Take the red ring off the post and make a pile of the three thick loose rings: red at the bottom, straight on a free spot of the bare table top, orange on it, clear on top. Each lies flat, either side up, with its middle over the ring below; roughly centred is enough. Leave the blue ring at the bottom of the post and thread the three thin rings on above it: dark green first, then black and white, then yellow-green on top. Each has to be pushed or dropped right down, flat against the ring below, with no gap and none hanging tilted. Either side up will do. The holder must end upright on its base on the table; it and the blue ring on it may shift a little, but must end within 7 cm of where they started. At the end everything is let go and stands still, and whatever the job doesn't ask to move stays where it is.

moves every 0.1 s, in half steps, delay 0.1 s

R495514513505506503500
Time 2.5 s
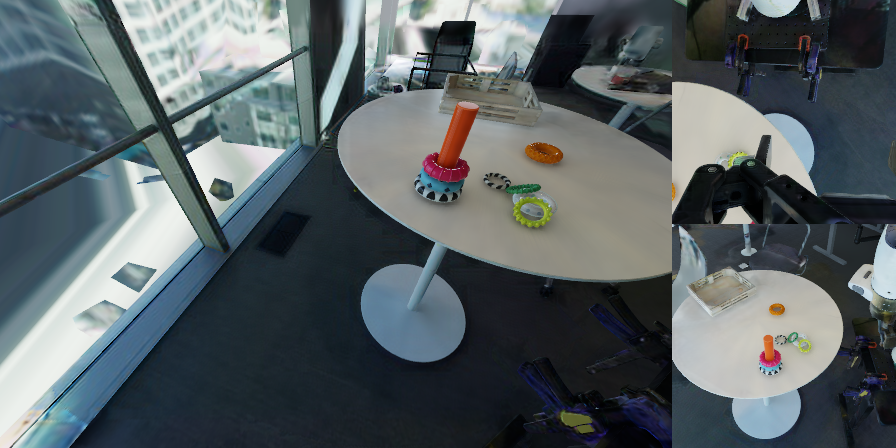C546 R566496280532594490417523450088e642430220

R491526527510510503500
R481556558521524506500
R478578583529534508500
R474600608538542508500
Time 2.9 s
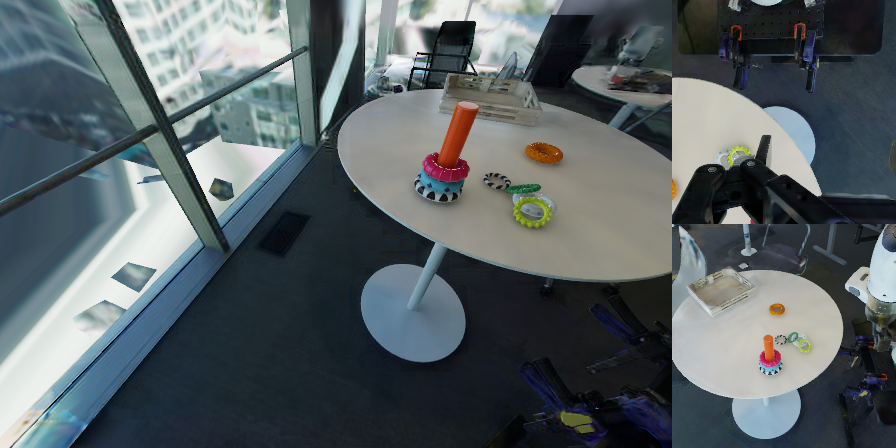C546 R563502285527596494412522458088e641430221

R472614620543548509500
R470620624545550509500
R469622626546552510500
R467620625546552510500
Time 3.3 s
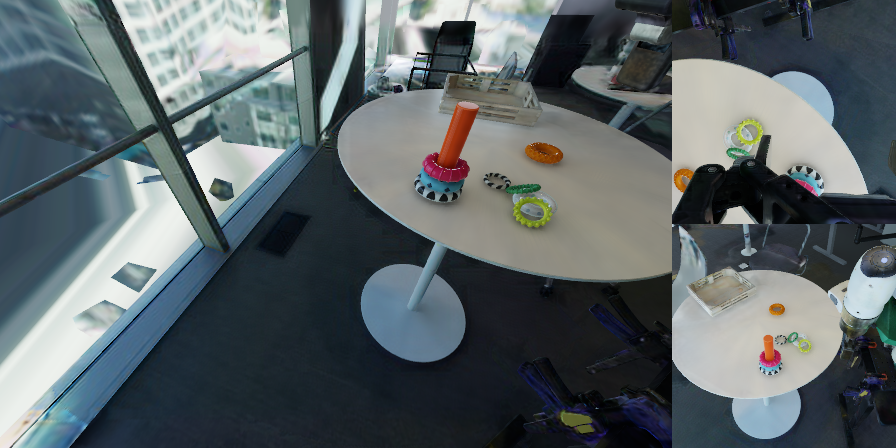C546 R557522306521597512403522490088e635430227

R465618626546552510500
R463618625545552512500
R457620627546552515500
R457620624544550516500
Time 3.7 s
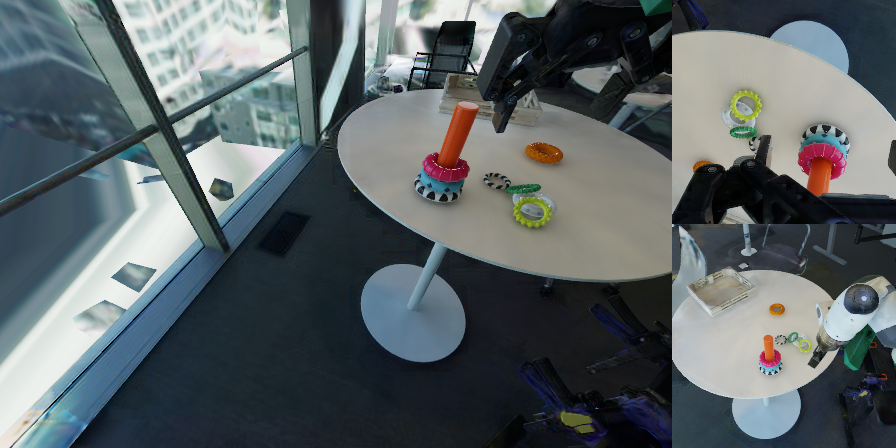C546 R553539325521593530403516520088e628431240

R455618623542550515500
R457608610537546515500
R458596604535542516500
R469582592523528512500
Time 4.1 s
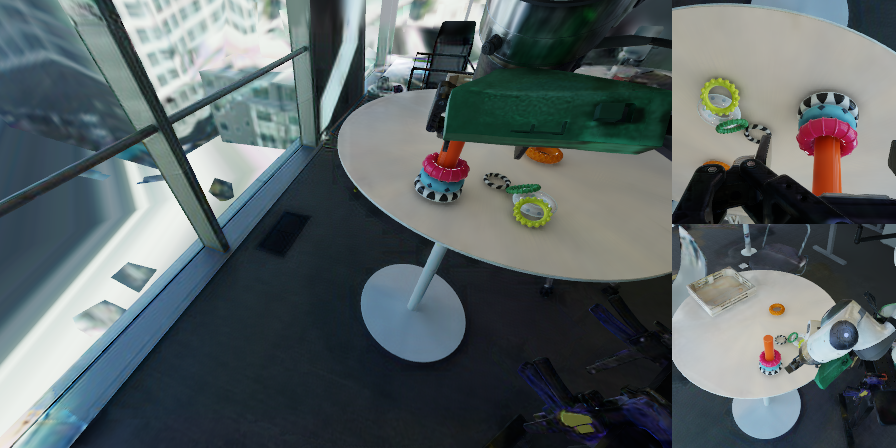C546 R550554338524587542409505541088e621435255

R479570581513516509500
R486550562506508505500
R489534548504504505500
R488516532
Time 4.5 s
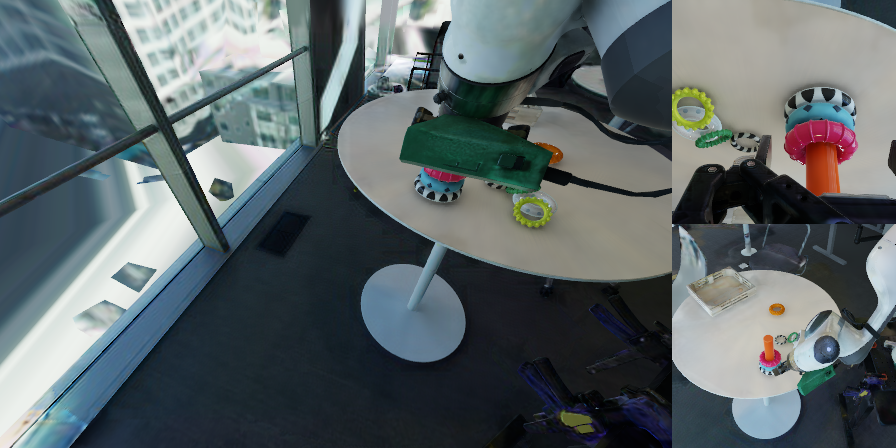C546 R549564347525587544412501547088e617440266

R489504521
R490498515
R492496512
R492496512
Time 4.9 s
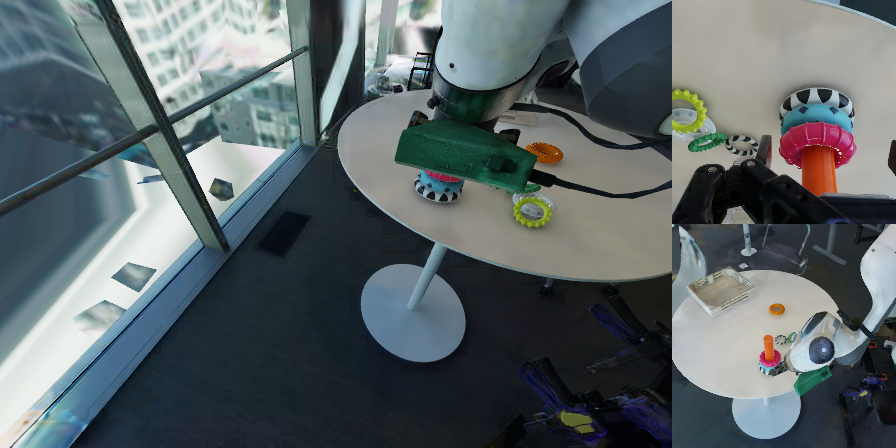C546 R549565348524587544412501547088e616441268

R493496510
R495498509
R496500507
R498502504
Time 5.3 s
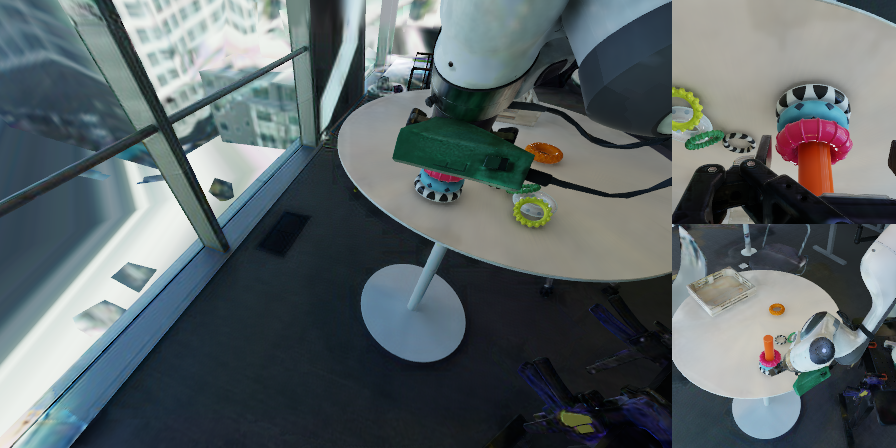C546 R548564349524586545412500547088e616441268

hold
hold
hold
hold
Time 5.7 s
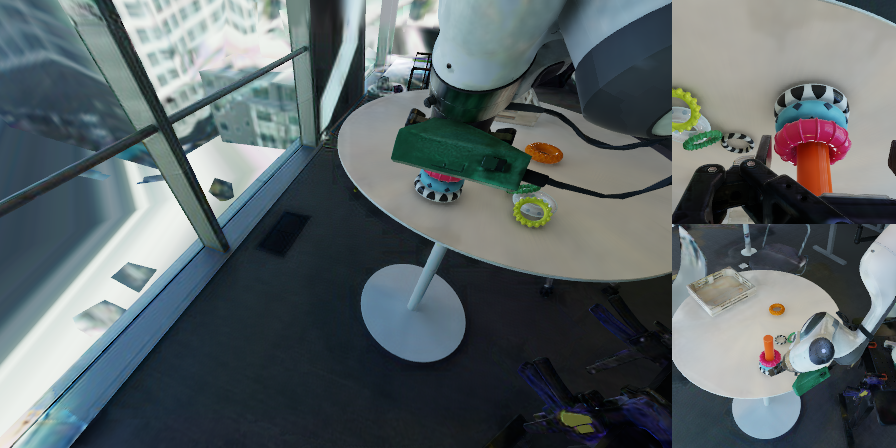C546 R548565350524586545412499547088e615442269

hold
R506510510
R511520522500502500500
R521540542500506500500
R527558557498508499500
R529566562498508499500
R524570562497508501500
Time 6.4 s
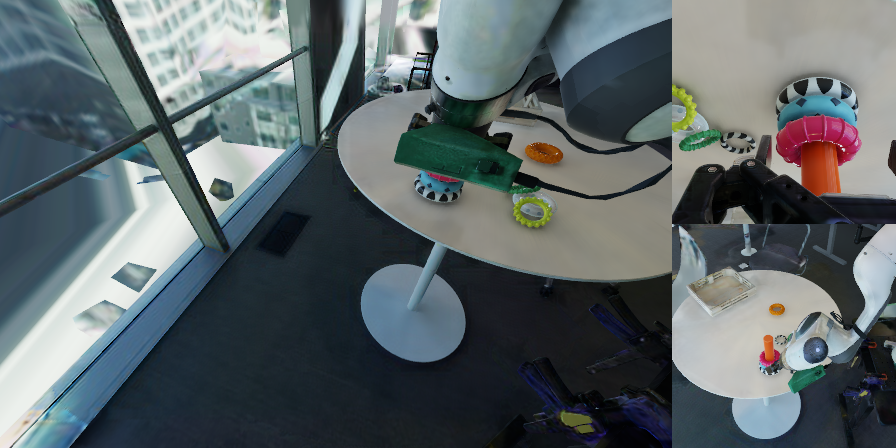C546 R552571356526586545413500550088e614444273

R520564553
R515556546
R511542535
R509532527
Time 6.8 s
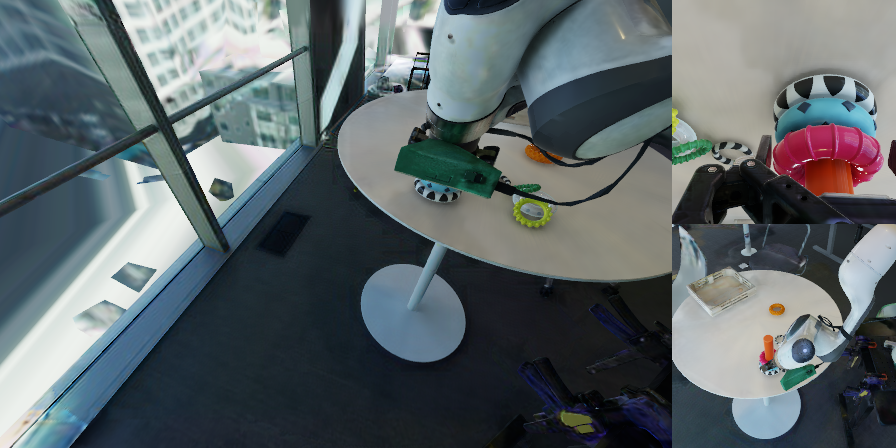C546 R556580364527586544414500552088e613450280

R502518517
R500506509
R500500504
hold
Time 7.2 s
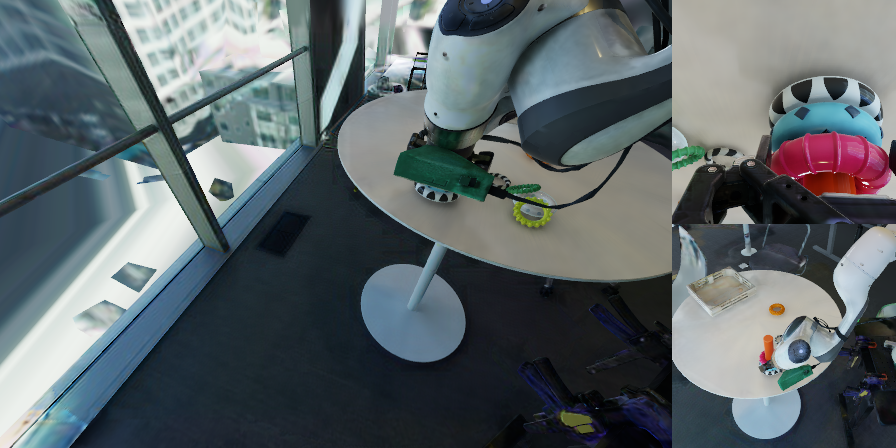C546 R556582365527586544414500552088e612451282

hold
R502498501500500500460
R502498501500500500460
R500498500500500500460
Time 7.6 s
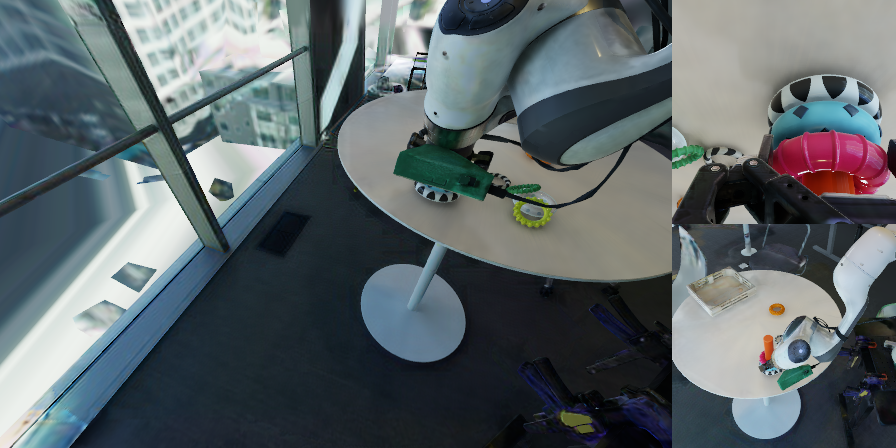C546 R556582366527586544414500552083e612452282

R501500498500500500460
R499500497500500500460
R499500497500500500460
hold
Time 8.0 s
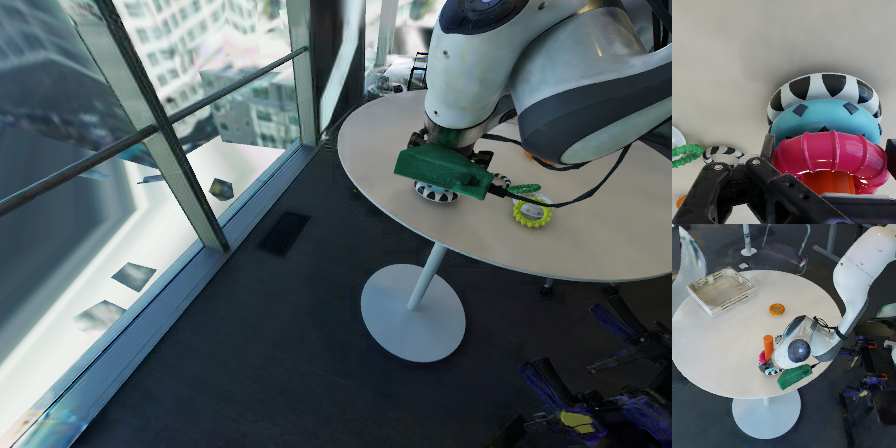C546 R556582366526586544414500552083e612451283

hold
R501482498
R504464497
R504426497
R506392496
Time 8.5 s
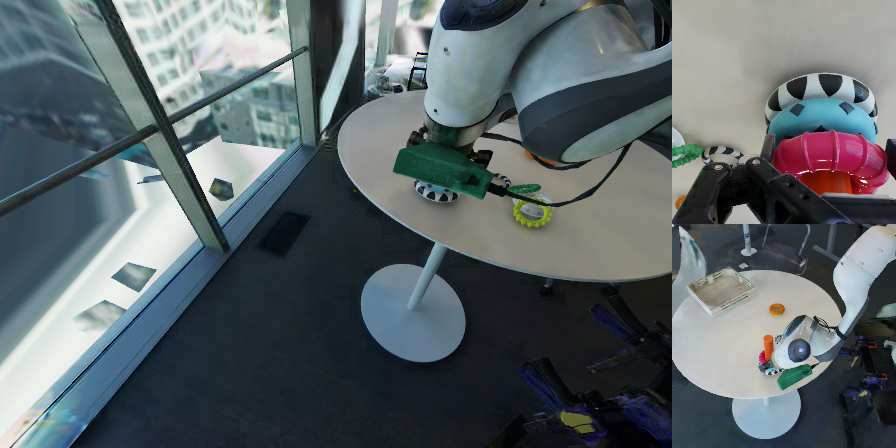C546 R555580366525586545414498552083e613450281

R512366490
R514354485
R518352478496498495490
R520358474494498495490
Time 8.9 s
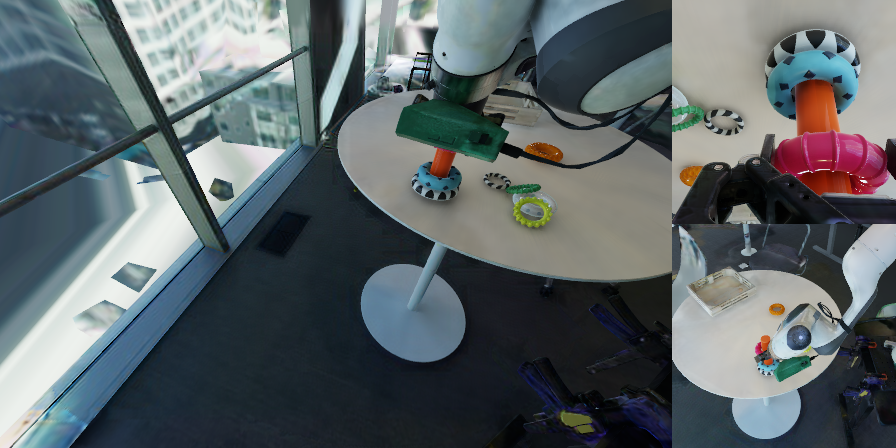C546 R554561368525585546415497552082e617444274

R521360473494498495490
R521360473493500496490
R539368495493504496490
R554376517493508496490
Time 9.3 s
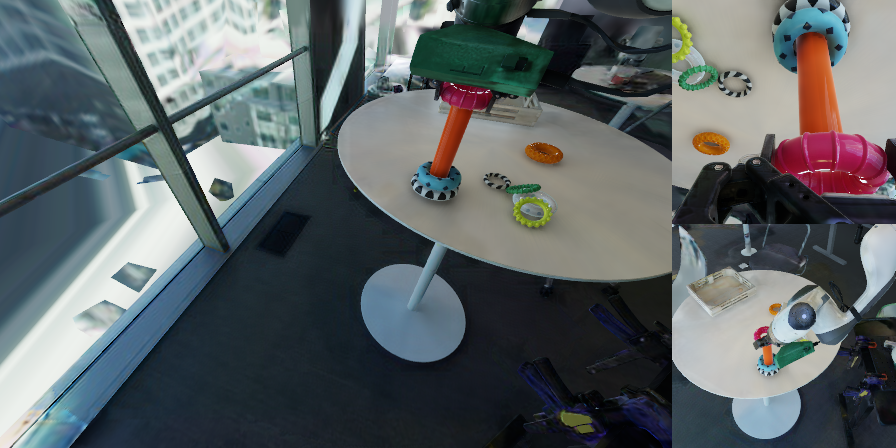C546 R556540368526585547415497553082e621438266

R583414558492508498490
R603452589492506498490
R617484610489506499490
R619500619489504499490
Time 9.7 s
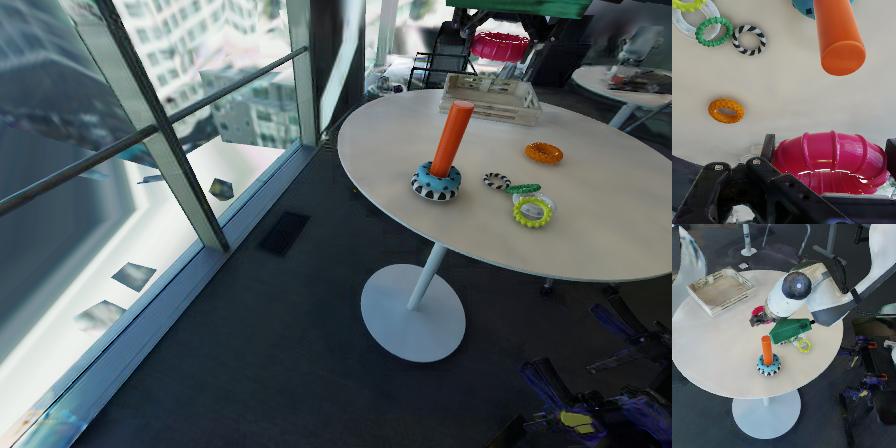C546 R574529382531584545419499558082e625437265

R609512626490504502490
R601518628491502504490
R591542625493504505490
R585562623493504505490
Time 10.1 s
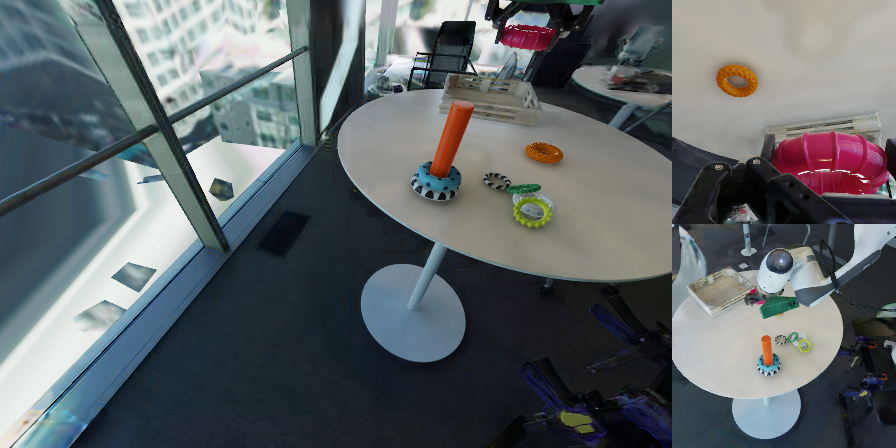C546 R591530398532584543421499561082e628440272

R568600605494506504490
R553630590495504502490
R528656564496504500490
R508668545498504499490
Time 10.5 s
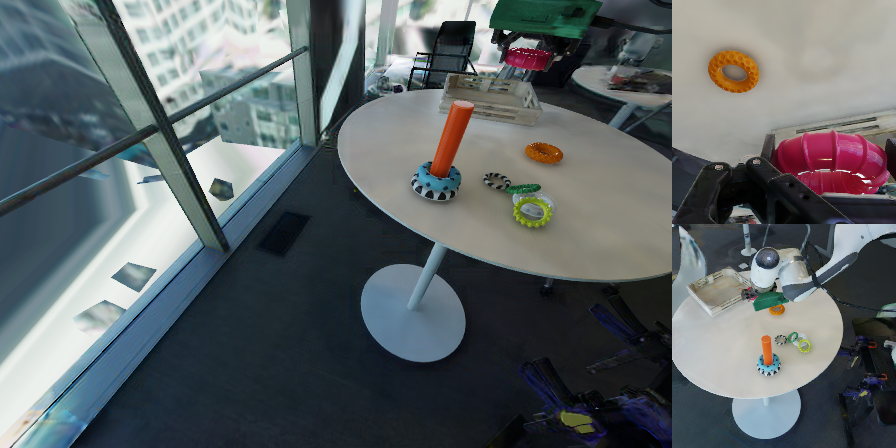C546 R603551411533586539424500565082e628449286

R496664529500506500490
R491654522503506499490
R490628520503506499490
R492608520503506499490
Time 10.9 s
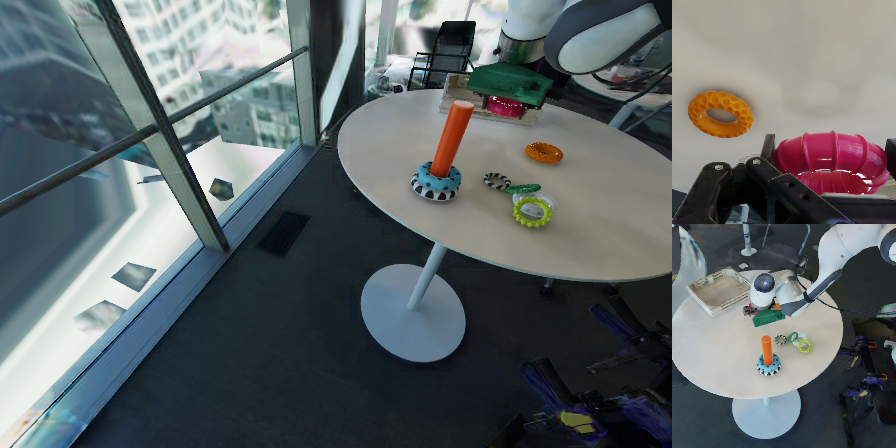C546 R603576411534587536426500568082e626459296

R494584521
R494570521
R494562520
R495558518
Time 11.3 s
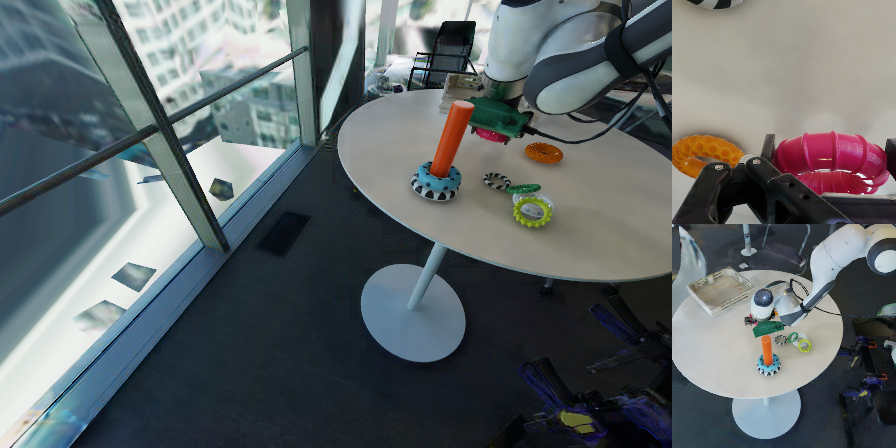C546 R603587412534587535427500569082e624466300

R494548517
R494536517
R494518515
R496504516
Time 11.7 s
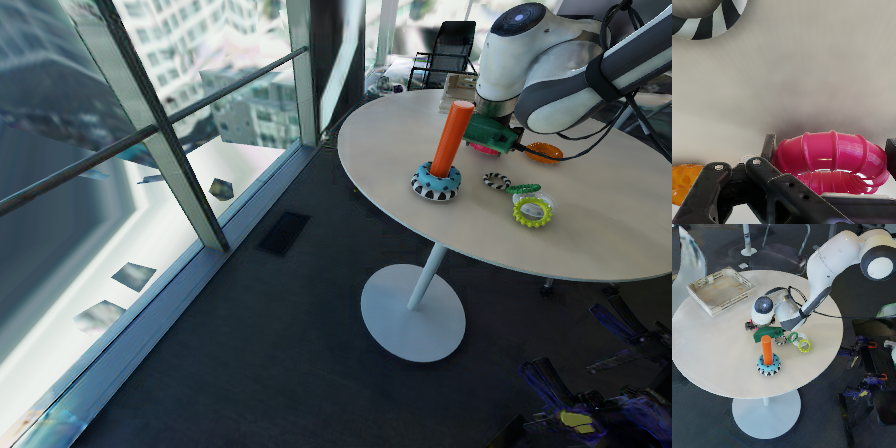C546 R603595412534587535428500569082e623470303

R497496514
R497494514
R496496512
R496496512
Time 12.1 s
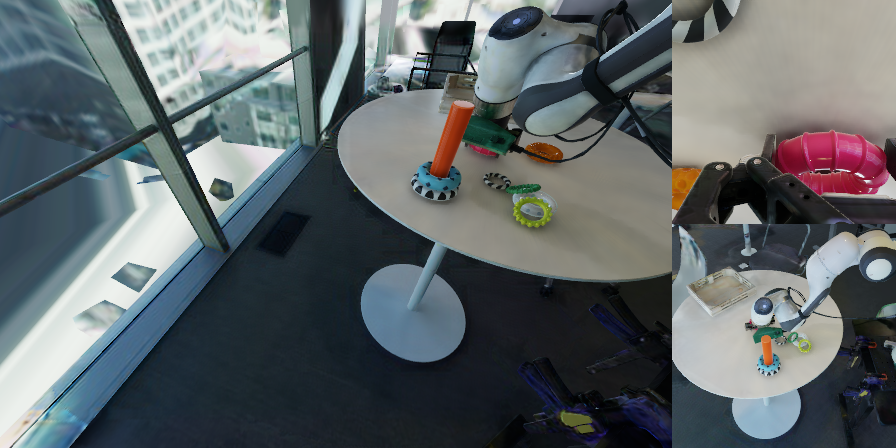C546 R603594413534587536427500569082e622471303

R497498510
R497498505
hold
hold
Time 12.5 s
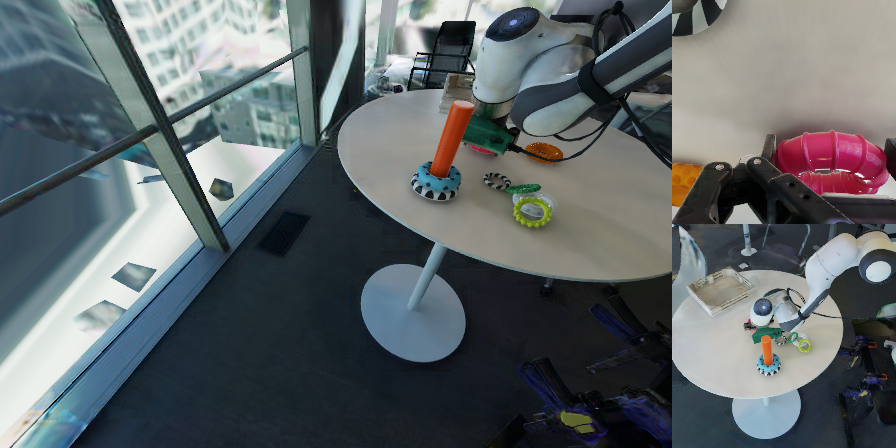C546 R602594414535586537427500568082e621471303

R502500501500500500514
R503500499500500500506
R501500498500500500506
hold
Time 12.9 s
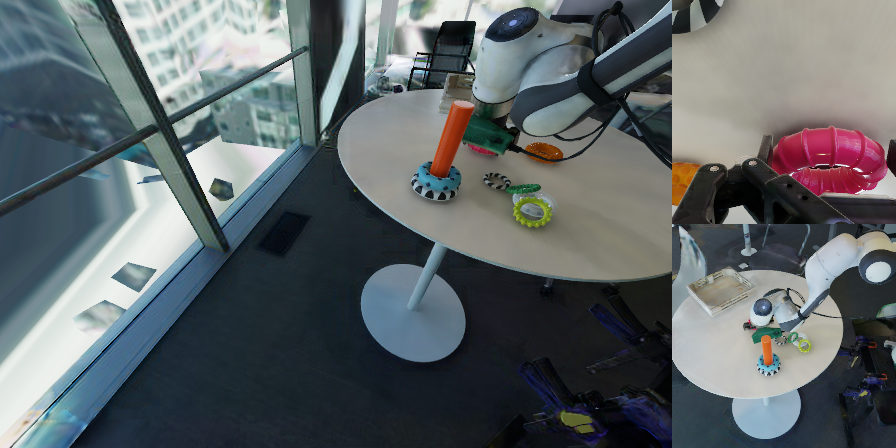C546 R602594414535586537427500568088e621471303

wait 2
R495482493
R490466488
R489432478489494508466
R487400469479490514466
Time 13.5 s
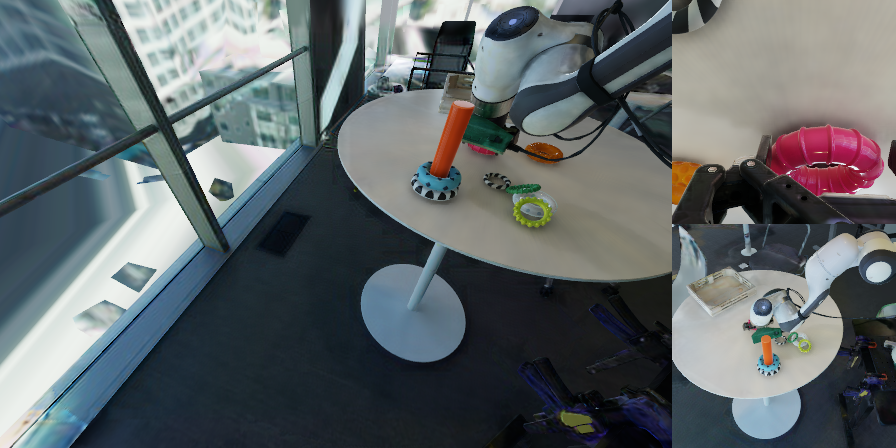C546 R601592415534586538427499568085e623469302

R539390464466482523469
R593392460458478525480
R638408463451474529490
R656424463450470531500
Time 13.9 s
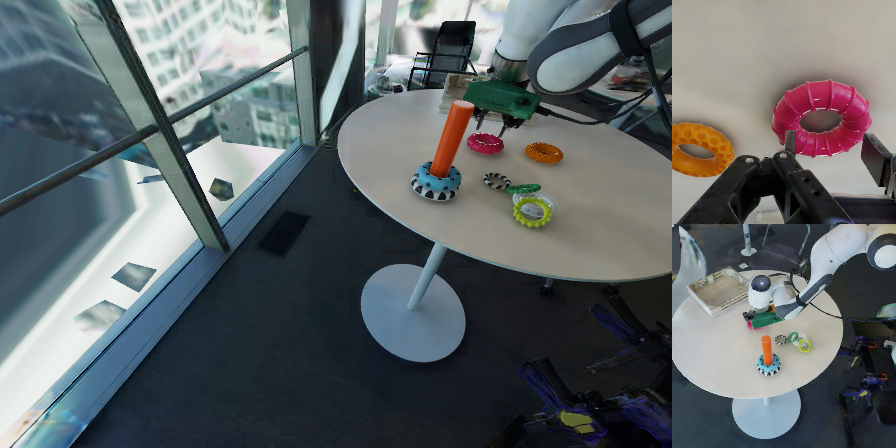C546 R613576414519595524421500561054e635462299

R640442464452470532500
R616454467454470533500
R573486472464474526500
R539514482473478522500
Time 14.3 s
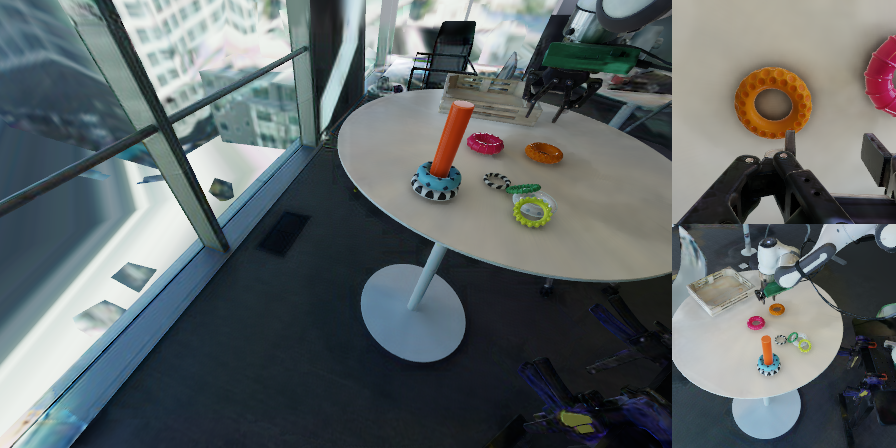C546 R634570411507599507416502554054e648460298

R504534488483484516500
R484542492486488513500
R477528493490492511500
R478510495493494510500
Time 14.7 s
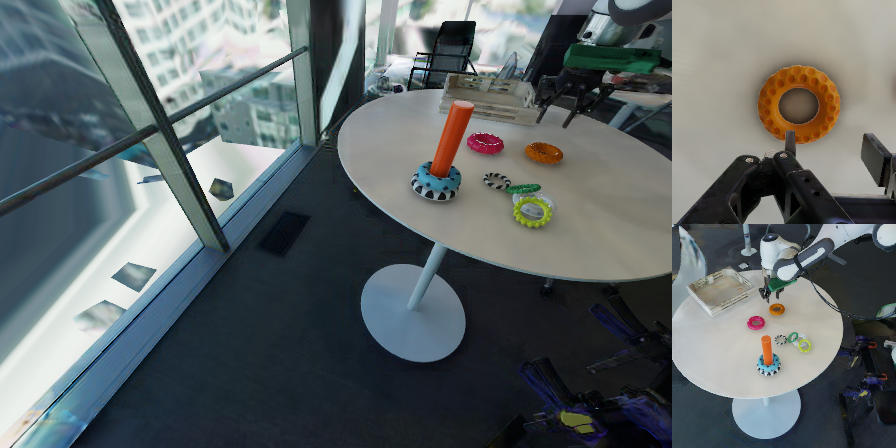C546 R637576410503600502413502550054e652462299

R484494496494494508500
R486488497496494507500
R487488495495494506500
R486490493495494506500
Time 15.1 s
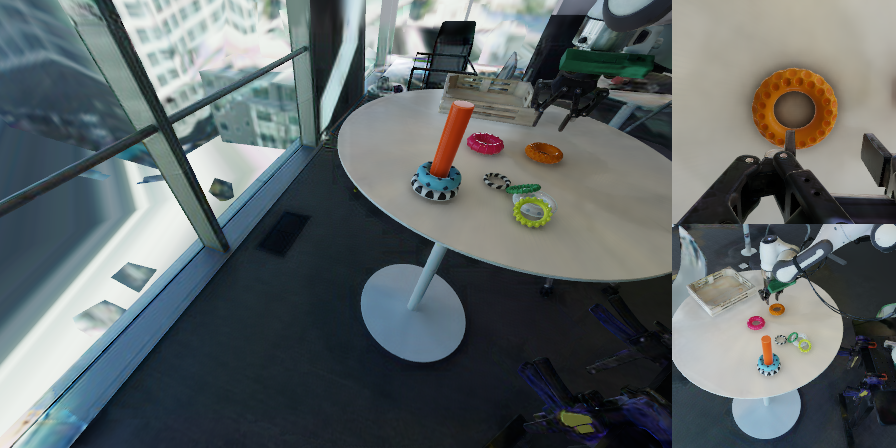C546 R636576411502600502413501549054e652464300

R488492492495496506500
R494494495495498504500
R497498496
hold
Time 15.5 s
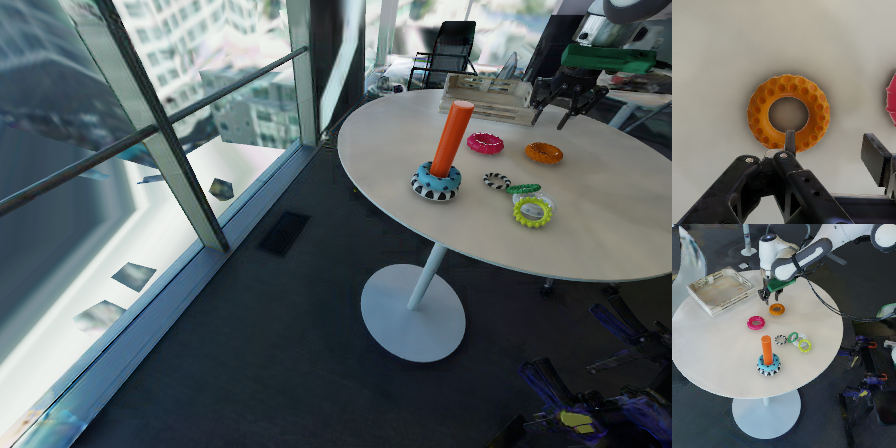C546 R634575410500600500412500548054e652464300

hold
hold
hold
hold
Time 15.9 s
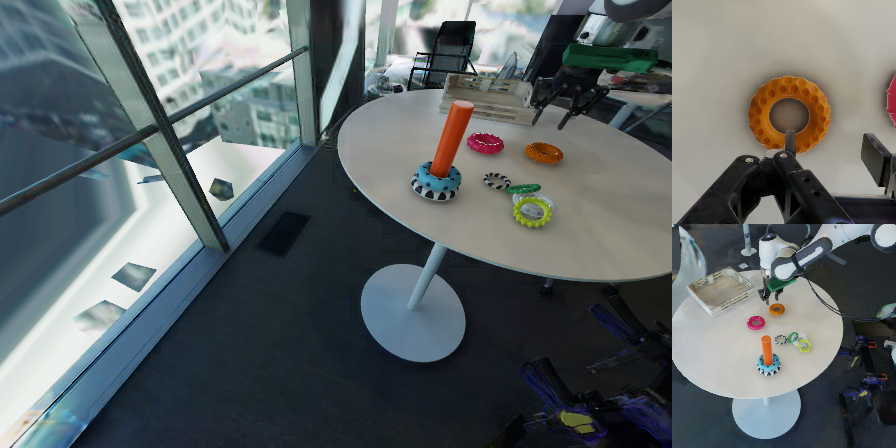C546 R634575410499600499412500548054e652464300

R501516503
R501532503
R502556505
R504572509
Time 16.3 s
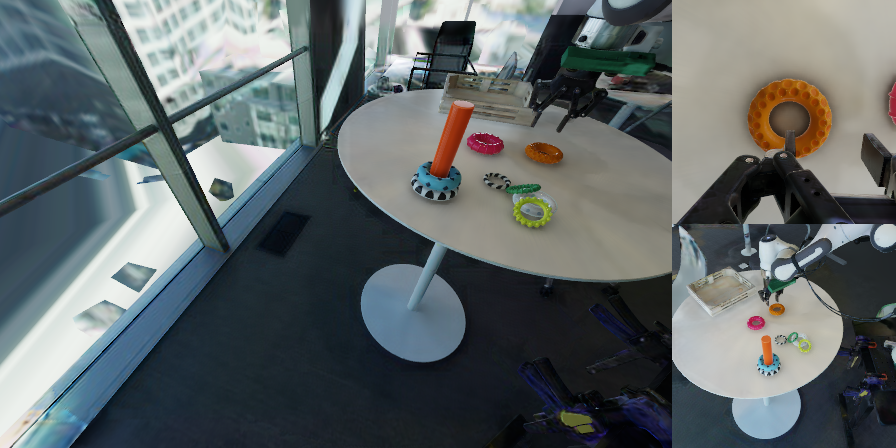C546 R634580409498600497412500548054e653466302

R505578512
R508576515506500496500
R508560515507498495500
R508544515507498495500
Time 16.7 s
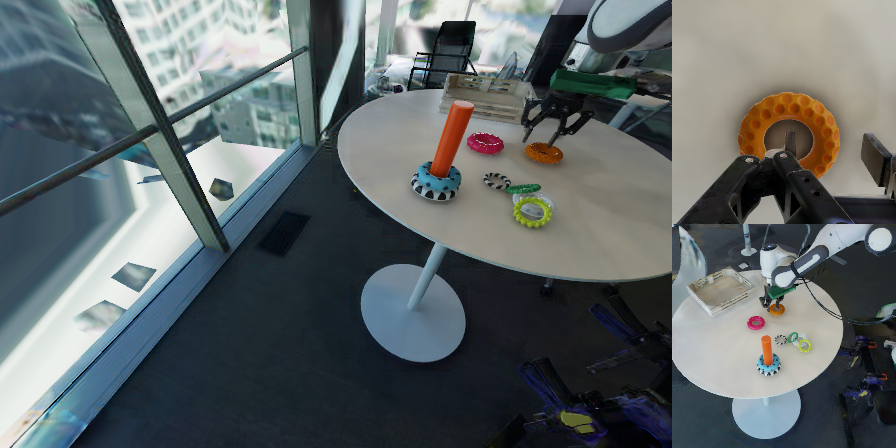C546 R634590409496600497413498549054e653470304

R508524515506498492500
R510510516506496492500
R511502514506496492500
R511500514506496492500
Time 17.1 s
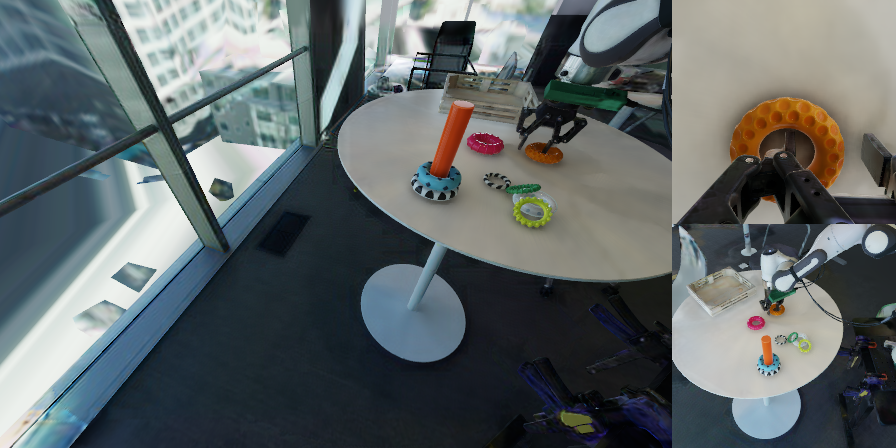C546 R634592409496600497413497549054e653472305

R510502512506498492500
R511502510505498491500
R507504508505498491500
R504502505503500495500
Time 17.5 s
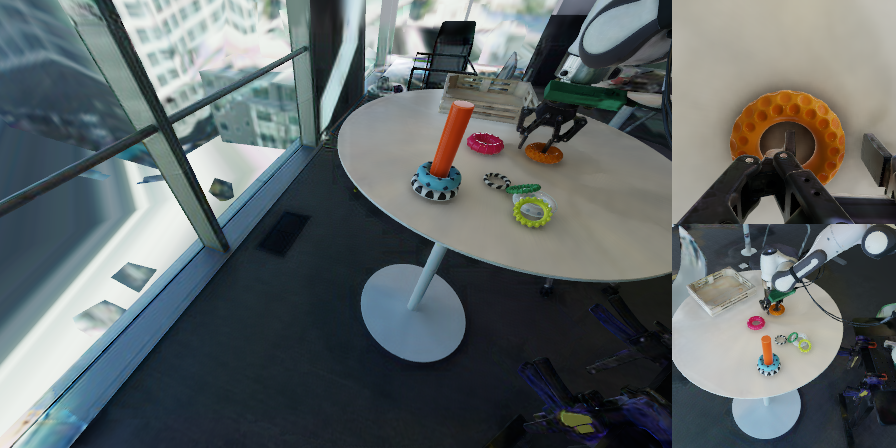C546 R635593410498600499412499547054e653472305

hold
hold
hold
hold
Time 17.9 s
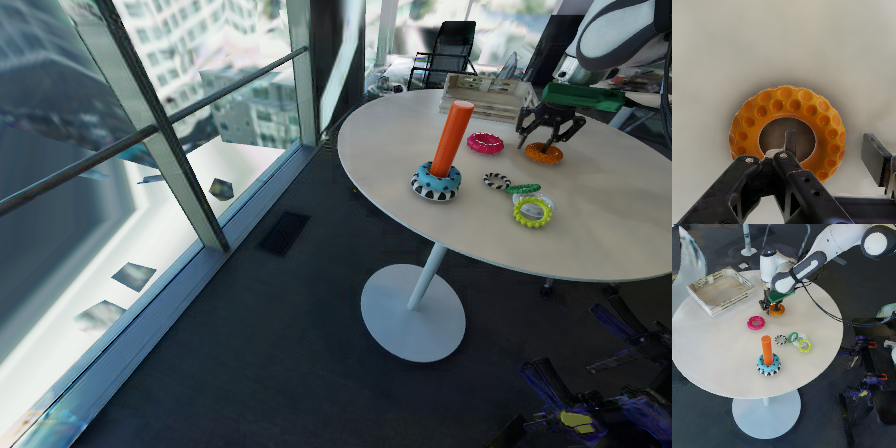C546 R635593411499600500412500547054e652472306

hold
hold
hold
R501498498500500500460
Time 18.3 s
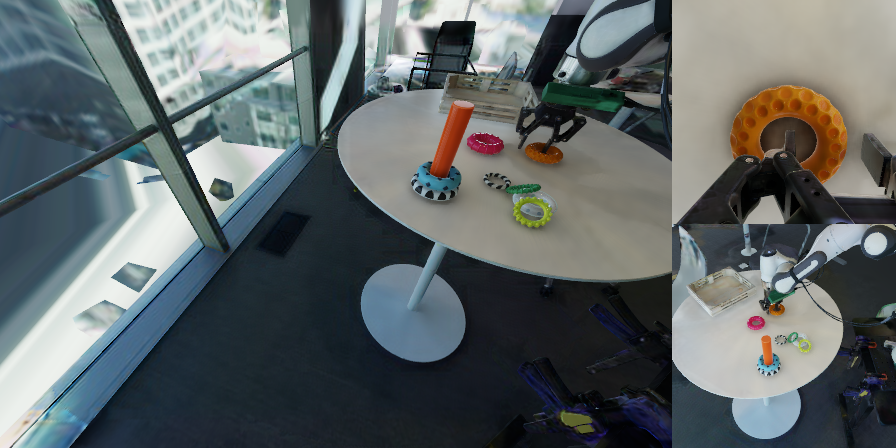C546 R635593411499600500412500548054e652472306

R501498498500500500460
R501498498500500500460
R501498498500500500460
R501498498500500500469
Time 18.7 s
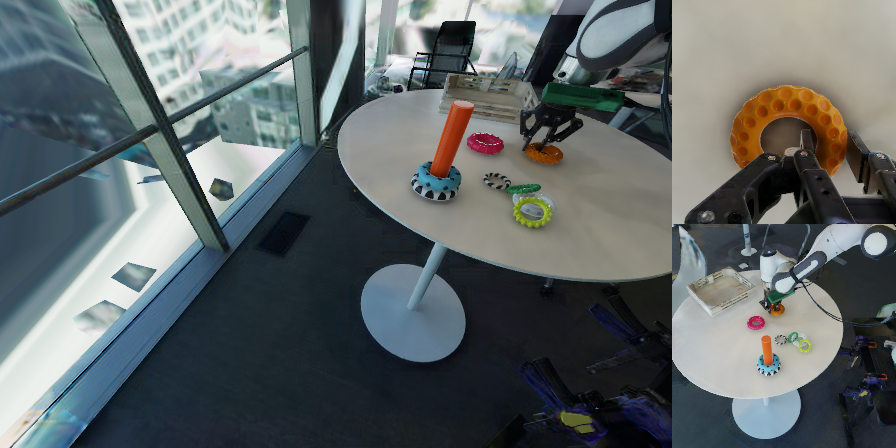C546 R635593411499600500412500548021e652472306

R499498497500500500479
R499498497500500500485
R499498497500500500485
R499498497500500500485
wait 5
R499500497
hold
hold
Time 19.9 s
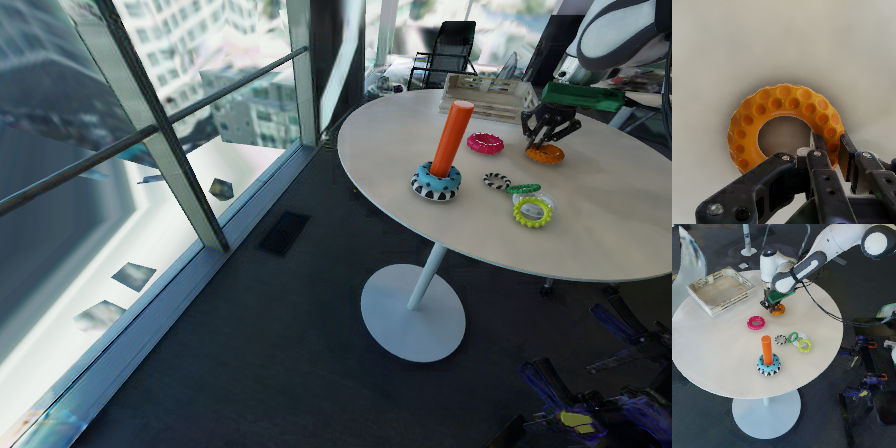C546 R635593411499600500412500548015e652472305

R500482500
R500462500
R496426500500488500490
R490396497498476499490
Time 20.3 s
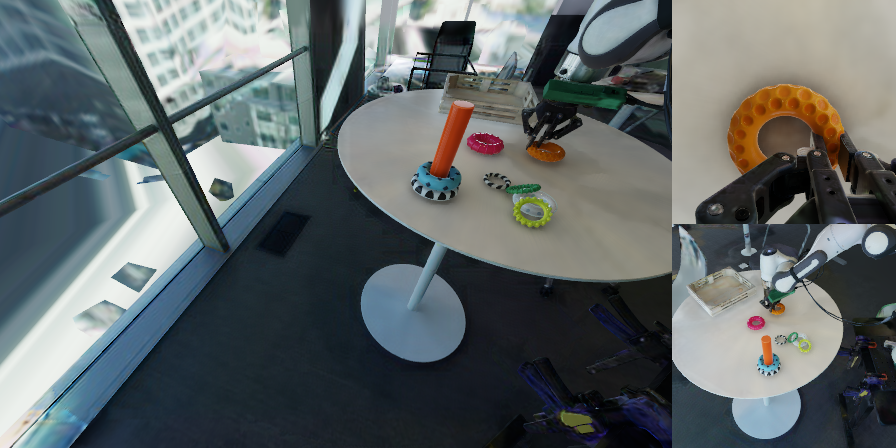C546 R635589412500600501412499548015e652470304

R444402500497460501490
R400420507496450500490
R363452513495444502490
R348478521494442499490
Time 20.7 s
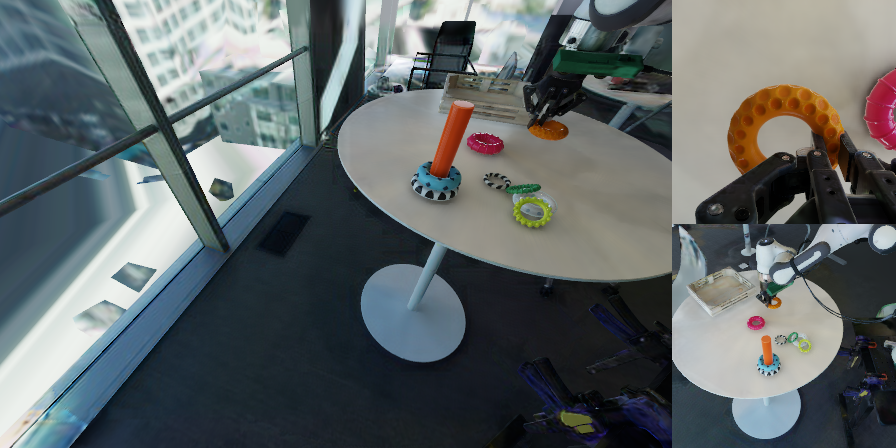C546 R623575412500600502404499530010e648466302

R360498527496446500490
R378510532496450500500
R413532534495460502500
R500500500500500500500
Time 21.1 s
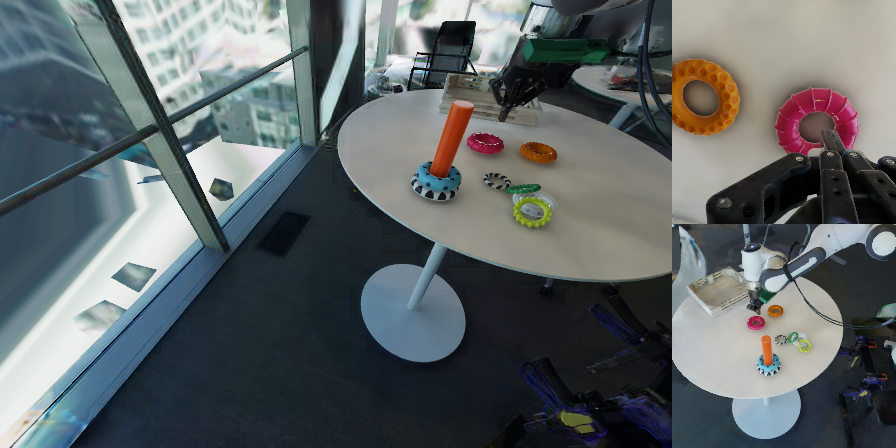C546 R601573414501600502400500506000e641468304

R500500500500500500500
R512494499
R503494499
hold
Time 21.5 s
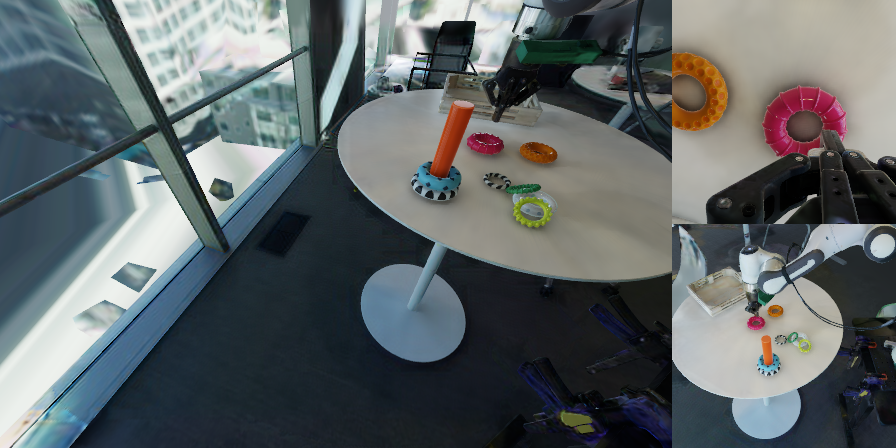C546 R602572414501600502400501507000e640469304

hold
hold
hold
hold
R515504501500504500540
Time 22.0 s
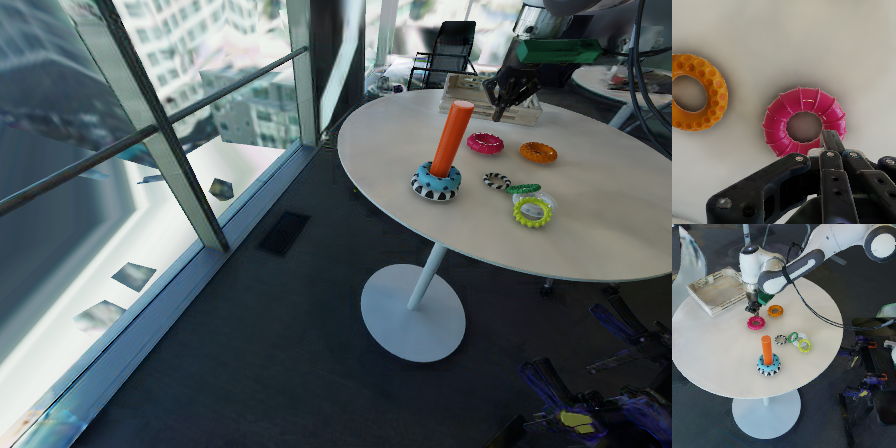C546 R602572413501600502400501507000e640468304

R531506500499512502540
R566512498499526502540
R597514496498540504540
R610516491498548504532
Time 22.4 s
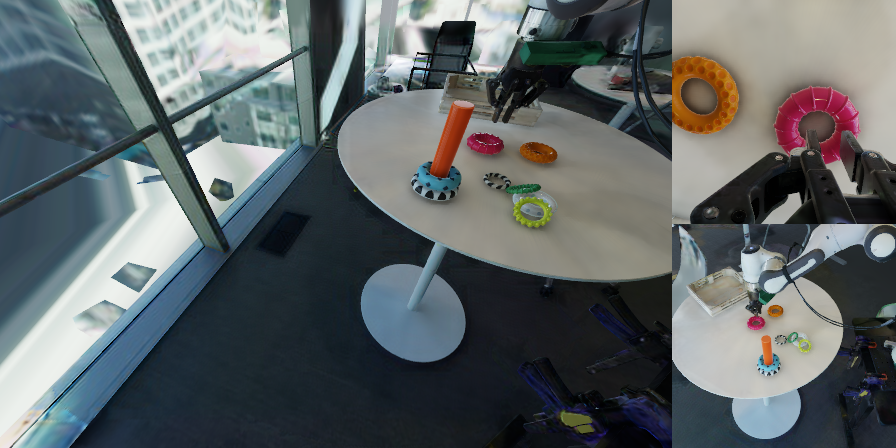C546 R609574414502600502401502515032e642468304

R612514488497550505522
R593512485497546505512
R574508487496542507500
R549506487497532505500
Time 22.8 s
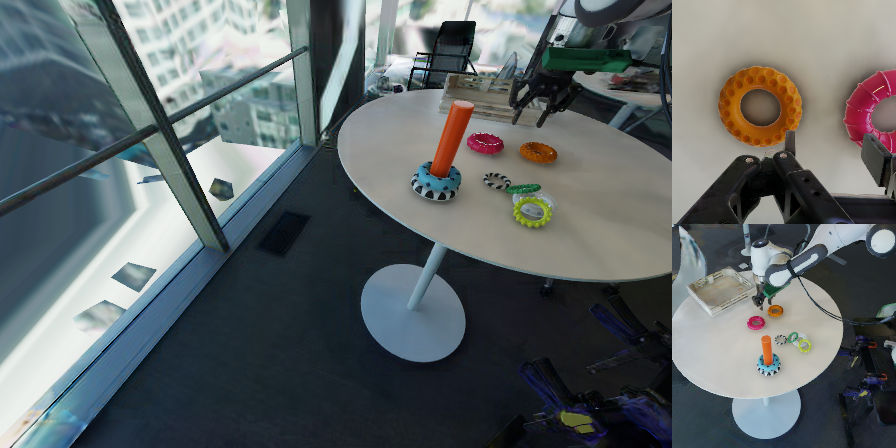C546 R628577413502600500407502538054e648467303

R532504490497526505500
R513502493499518506500
R501500494499512506500
R494498495500508504500
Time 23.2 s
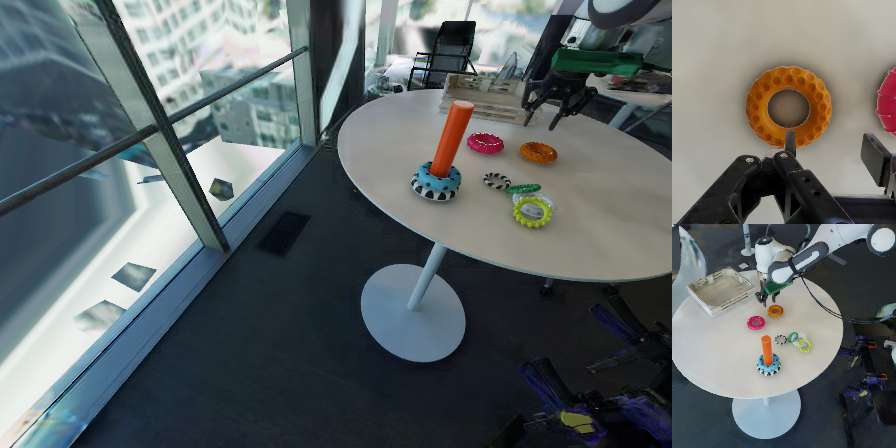C546 R632577412501600500410501544054e649466302

R494498495500506504500
R493498496500506504500
R495498497498506504500
R496498498498506504500
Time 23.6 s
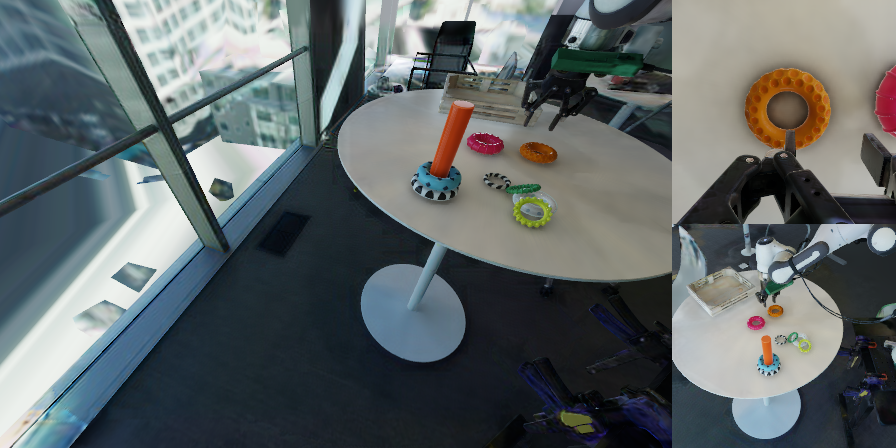C546 R631577412500600500411500545054e649466302

hold
hold
hold
R499516497
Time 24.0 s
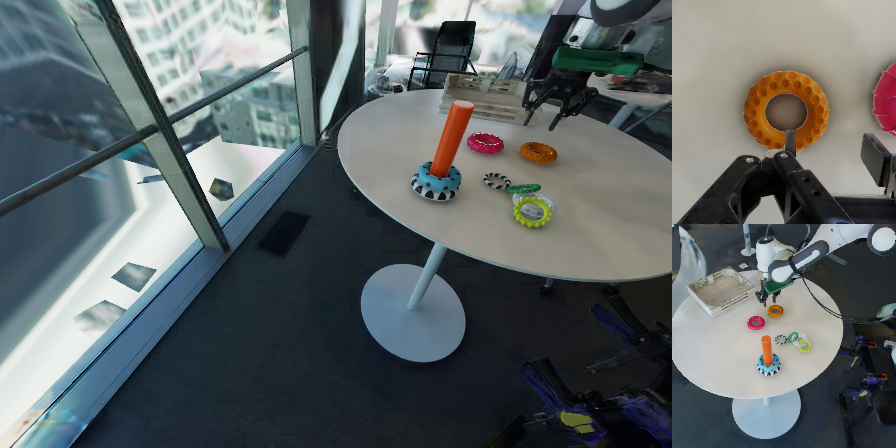C546 R631577412499600500412499547054e649466302

R499532497
R502554496
R500570500
R500578504
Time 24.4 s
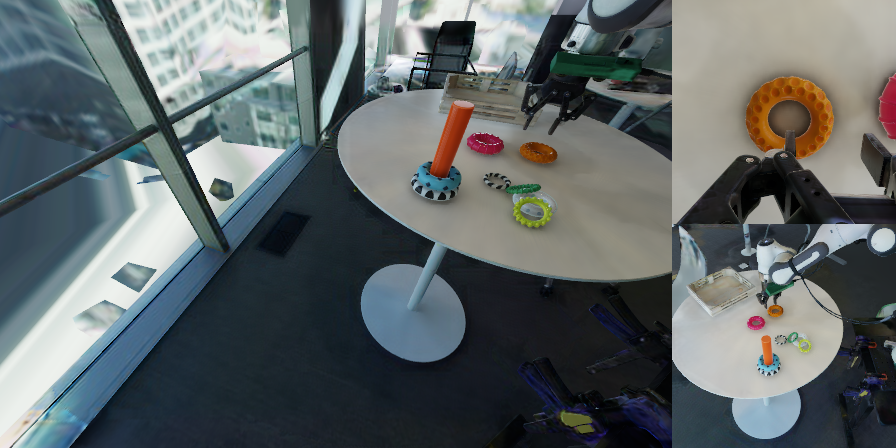C546 R631581410500600499412500547054e649467303

R498580508
R499568511
R498554513
R500534513
